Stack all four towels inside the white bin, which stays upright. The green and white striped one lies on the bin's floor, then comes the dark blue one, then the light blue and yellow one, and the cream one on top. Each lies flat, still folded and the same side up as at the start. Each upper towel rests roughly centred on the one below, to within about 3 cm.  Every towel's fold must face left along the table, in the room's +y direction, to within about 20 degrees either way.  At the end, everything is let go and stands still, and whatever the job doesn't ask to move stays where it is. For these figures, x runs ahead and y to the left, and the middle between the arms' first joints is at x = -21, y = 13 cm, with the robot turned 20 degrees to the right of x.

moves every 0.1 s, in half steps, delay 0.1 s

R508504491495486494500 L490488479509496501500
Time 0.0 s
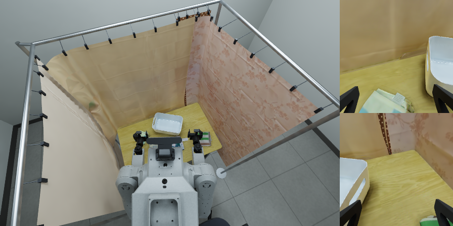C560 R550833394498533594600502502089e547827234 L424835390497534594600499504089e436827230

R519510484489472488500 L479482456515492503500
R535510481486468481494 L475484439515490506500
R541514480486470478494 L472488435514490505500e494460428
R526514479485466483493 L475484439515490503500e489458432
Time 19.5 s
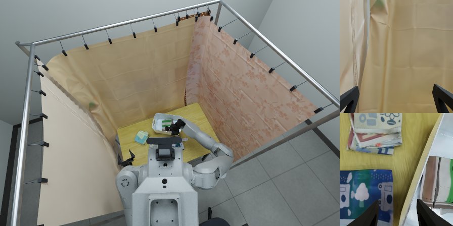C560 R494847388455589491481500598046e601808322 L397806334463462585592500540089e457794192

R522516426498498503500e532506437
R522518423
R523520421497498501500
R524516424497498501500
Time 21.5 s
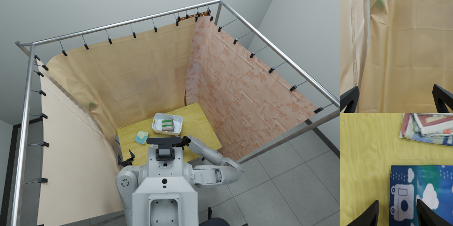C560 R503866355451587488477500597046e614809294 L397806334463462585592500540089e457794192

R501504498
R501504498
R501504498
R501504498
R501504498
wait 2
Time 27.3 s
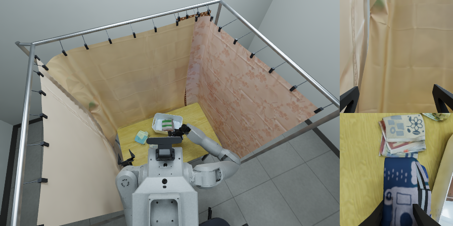C560 R498832372450586489484503599030e609806311 L397806334463462585592500540089e457794192

R480412525505500506500
R489458509504498505500
R495486497
R496490492
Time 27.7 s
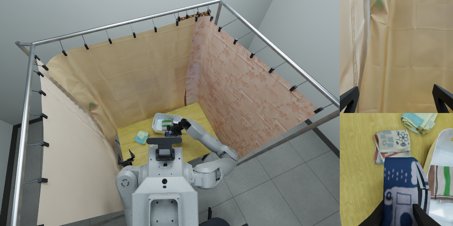C560 R496819377448585493486500599030e607805319 L397806334463462585592500540089e457794192

R496488495
R497486498
R498490499
R498494499
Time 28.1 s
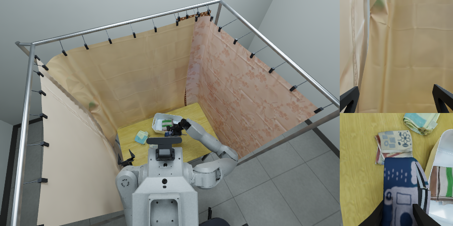C560 R495819376448585491485501599030e607805319 L397806334463462585592500540089e457794192

R498496499
R500496500
hold
hold
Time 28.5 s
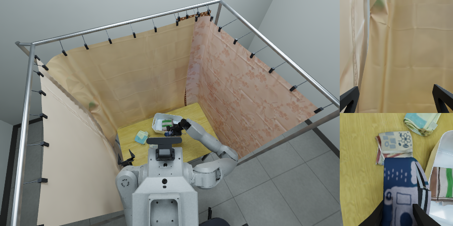C560 R495818376447585491485501599030e607805319 L397806334463462585592500540089e457794192

hold
hold
hold
hold
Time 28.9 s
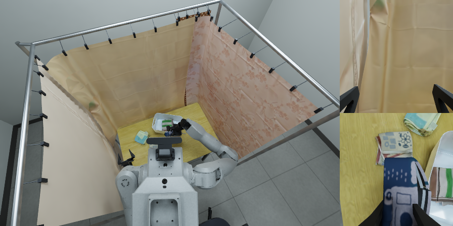C560 R495818376447585491485501599030e607805319 L397806334463462585592500540089e457794192

hold
hold
hold
hold
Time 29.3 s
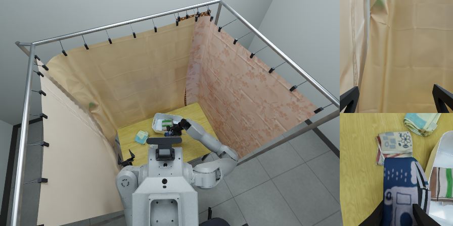C560 R495818376447585491485501599030e607805319 L397806334463462585592500540089e457794192

hold
hold
hold
hold
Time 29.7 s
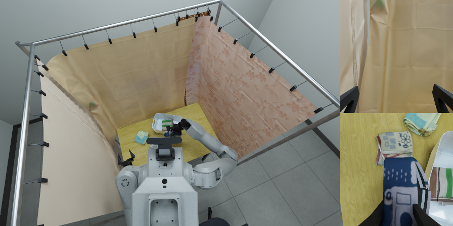C560 R495818376447585491485501599030e607805319 L397806334463462585592500540089e457794192

hold
hold
hold
hold
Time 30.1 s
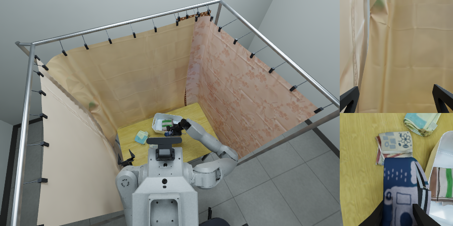C560 R495818376447585491485501599030e607805319 L397806334463462585592500540089e457794192

hold
hold
R489500529501504498500
R480500557499506497500
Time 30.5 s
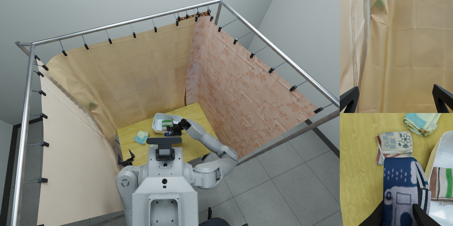C560 R495818376447585491485501599030e606805320 L397806334463462585592500540089e457794192

R476498566501508498500
R475498568503508499500
R473500567501508498500
R473504574499508497500
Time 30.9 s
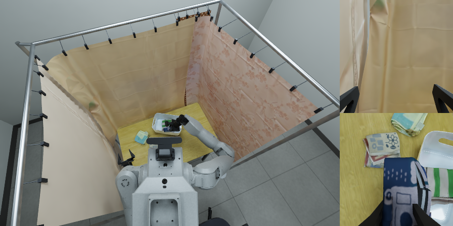C560 R491818388448585494490501599030e600805327 L397806334463462585592500540089e457794192

R478498553
R479504551501506498500
R479514558499508497500
R475524571501510496500
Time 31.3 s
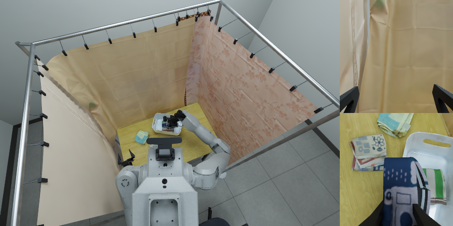C560 R488819399449586496494501600030e594805334 L397806334463462585592500540089e457794192

R480510550501506498500
R483518546
R484532552
R484546565
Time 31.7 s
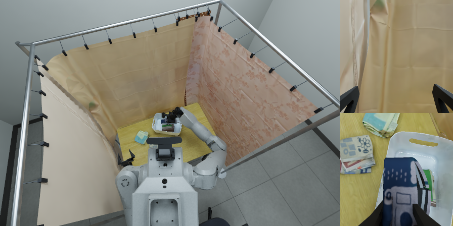C560 R485823410450586498498501600030e587805338 L397806334463462585592500540089e457794192

R484530540
R485530536
R485540543
R487554557
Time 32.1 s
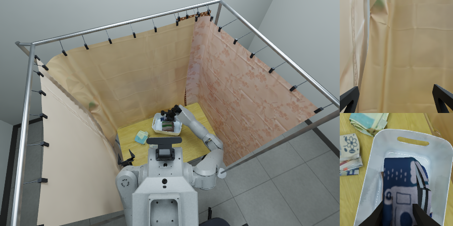C560 R482830420450586498498501600030e581806342 L397806334463462585592500540089e457794192

R488540535
R486536534
R486542544
R487552557
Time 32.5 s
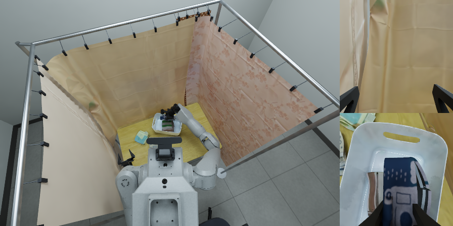C560 R481839428450586498498501600030e575807344 L397806334463462585592500540089e457794192

R486536534
R489530488
R494534452
R501548435e515538447
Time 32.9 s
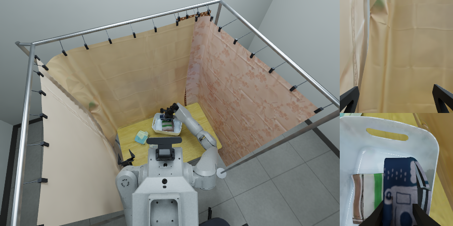C560 R479844433449586500498499600030e570808345 L397806334463462585592500540089e457794192

R506546449e511532456
R503532446494500498500
R503518439494500498500
R502520433494500501500
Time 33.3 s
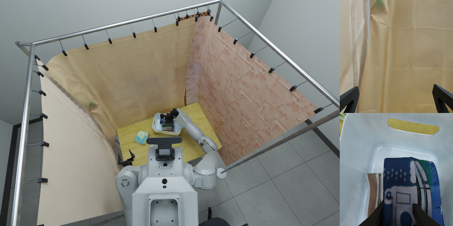C560 R479852421450586497498502600030e573813337 L397806334463462585592500540089e457794192

R503536432493500500500
R503536451494500498500
R502544458494500498500
R500550458493500500500
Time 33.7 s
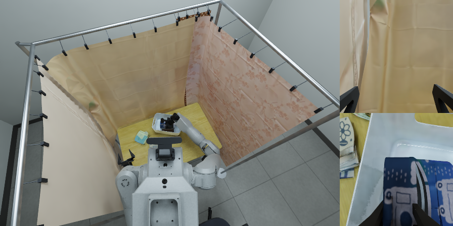C560 R480857410450586493498506600030e576816330 L397806334463462585592500540089e457794192

R499536470
R500546486494500498500
R501558503
R503560509e473512493
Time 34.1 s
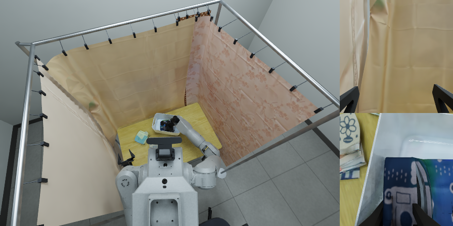C560 R480864406449586490498510600030e576818327 L397806334463462585592500540089e457794192

R497544505e475512495
R491522499497500501514
R497512498497500501506
R499510497
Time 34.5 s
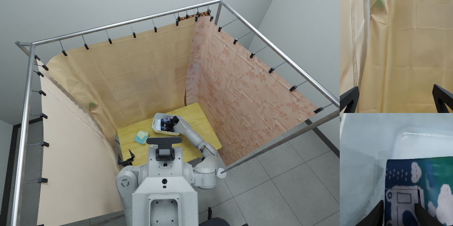C560 R479870408449586490498510599036e573820327 L397806334463462585592500540089e457794192

R501510498
R502508497
R502508497
R501508498
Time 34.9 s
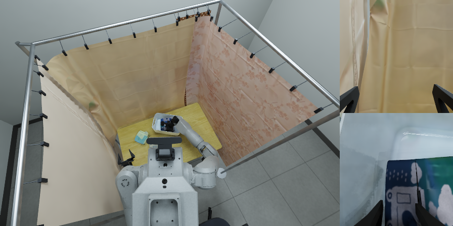C560 R479870408449586490498510599036e573820327 L397806334463462585592500540089e457794192

R501506498498500499506
R501502498498500499506
R502494501
R500486507
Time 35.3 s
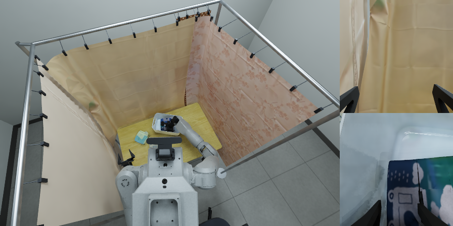C560 R480870408449586489497511599040e572820327 L397806334463462585592500540089e457794192

R499476509
R498470510
R498464510
R499458512
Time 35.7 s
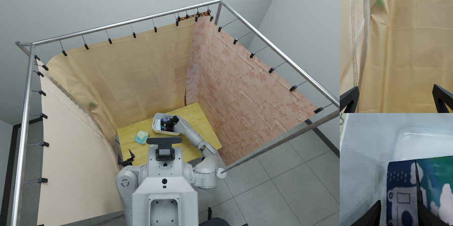C560 R480868408450586488498512599041e573819328 L397806334463462585592500540089e457794192

R503432514
R509408516504500501500
R531388526519500501505
R549384534528500502505
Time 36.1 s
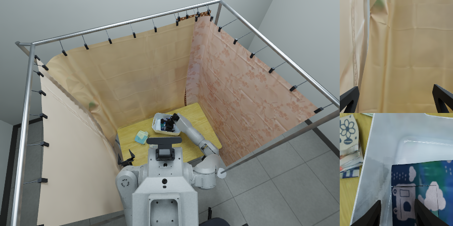C560 R480856409450586490498511599042e576817330 L397806334463462585592500540089e457794192

R541430521517500500500
R519476508506500499500
R498496499e494504498
R492498494
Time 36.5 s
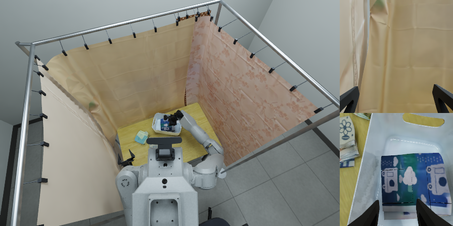C560 R488844414450587499499500600045e583813331 L397806334463462585592500540089e457794192

R492496497
R496492502
R499494502
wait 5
R473504486500486500500
R447508471500474500500
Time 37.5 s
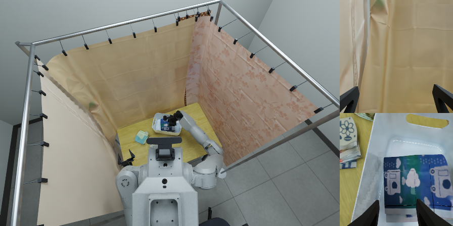C560 R486844413450586498496501600045e581814331 L397806334463462585592500540089e457794192

R449506475500478500500
R448504476500478500500
R445506474501474498500
R452506481503478499500
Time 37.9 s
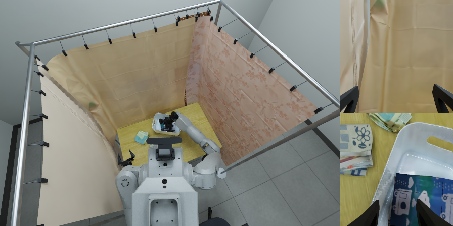C560 R476846406451586489479501598045e577814334 L397806334463462585592500540089e457794192

R442504475502476501500
R440508468500472500500
R451508476500476500500
R446504477500476500500e471486531
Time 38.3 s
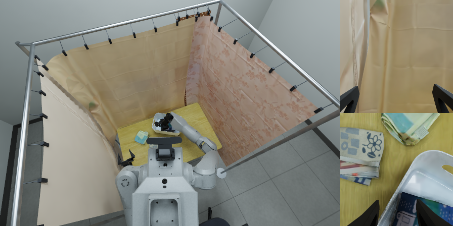C560 R466848400454586480462501592045e570813338 L397806334463462585592500540089e457794192

R442506472500472500500e466482535
R452502481500478500500
R446500480502478501500
R440506471500472500500
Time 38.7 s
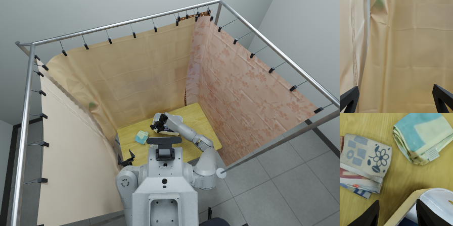C560 R456849395458586473447500585045e564811343 L397806334463462585592500540089e457794192

R447508471500474500500e462482530
R442504472500474500500e460480533
R443502477503472499500
R453502487503480499500
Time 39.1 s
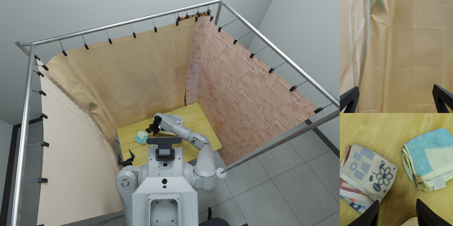C560 R445851388464586464431501572045e556809348 L397806334463462585592500540089e457794192

R442504475500476500500
R441510466500470500500e443476529
R449510472500476500500e455474530
R455514484502480501500
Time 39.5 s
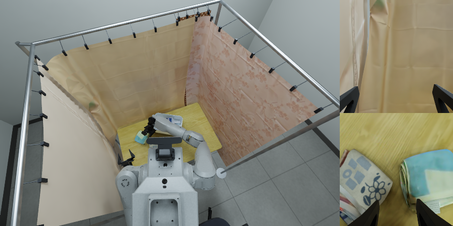C560 R435854383471586459419501559045e546806352 L397806334463462585592500540089e457794192

R461522493502484501500
R472532488501486498500
R485536487499492497500e480490508
R492534494e492490509
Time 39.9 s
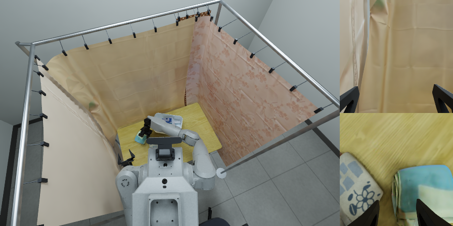C560 R428857380475587456413500549045e538804354 L397806334463462585592500540089e457794192

R501530503
R502518511
R501518506
R502518501
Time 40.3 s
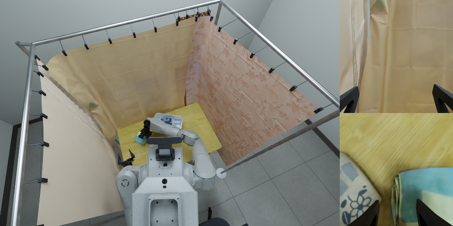C560 R428863380476586456413501549045e537803354 L397806334463462585592500540089e457794192

R498518499
R499518497e501494506
R499520497e501494506
R503514499
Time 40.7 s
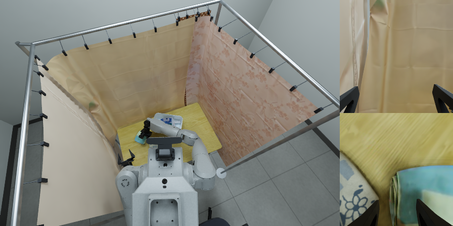C560 R428866380476587456413500549045e536803354 L397806334463462585592500540089e457794192

R501502506
hold
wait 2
R499522502
R499538502
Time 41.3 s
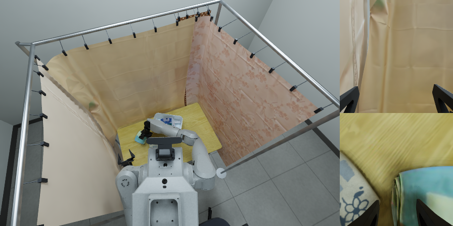C560 R428868380476587456413501549045e536803354 L397806334463462585592500540089e457794192

R501544498500502500500
R501536491
R502532490
R502528494
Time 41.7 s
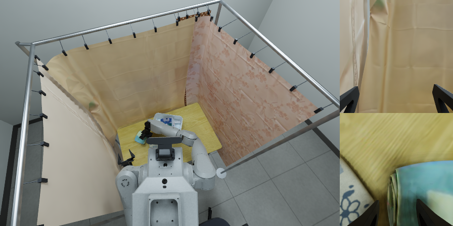C560 R428874381475587457413500550045e534804353 L397806334463462585592500540089e457794192

R499522497
R501522496
R501522496
R502522494
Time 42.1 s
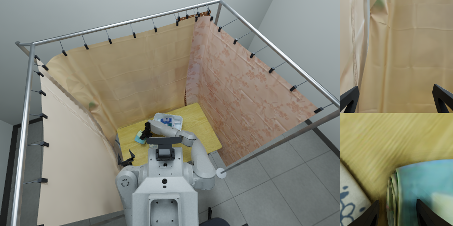C560 R427877381475587457413500550045e533805352 L397806334463462585592500540089e457794192

R502522494
R502518494
R503514495
R503512495
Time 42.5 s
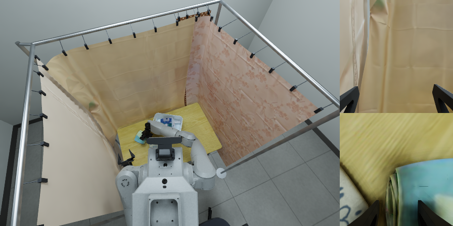C560 R427879381475587457413499550045e532805352 L397806334463462585592500540089e457794192

R503510495
R503510495
R503508495
R503506495
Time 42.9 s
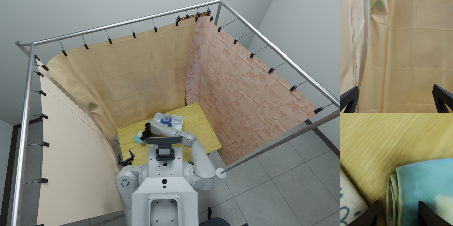C560 R427879381475587457413499550045e532805352 L397806334463462585592500540089e457794192

R502506497
R502504497
R502504497
R502504497
hold
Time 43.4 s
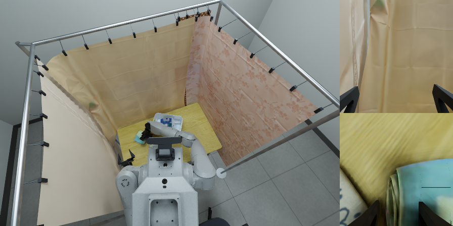C560 R427880381475587457413499550045e532806352 L397806334463462585592500540089e457794192

hold
hold
hold
hold
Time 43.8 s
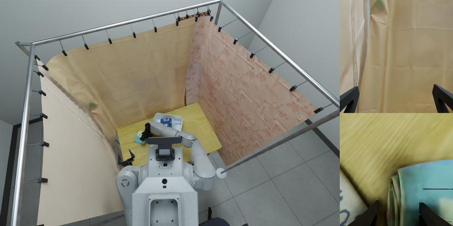C560 R427880380475587457413500550045e532806351 L397806334463462585592500540089e457794192

R494496505500500500495
R486492510500500500495
R489492509500500500492
R490490510502502501492
R493490507501502503492
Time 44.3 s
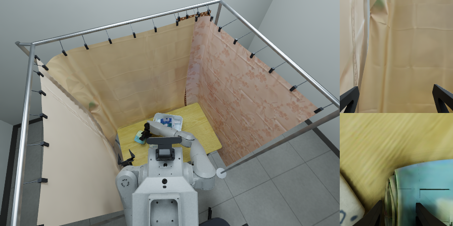C560 R426880381476587456413501549036e530805351 L397806334463462585592500540089e457794192

R495488507499500502492
R489462509499500502492
R483438515500500500492
R471410521501500503492
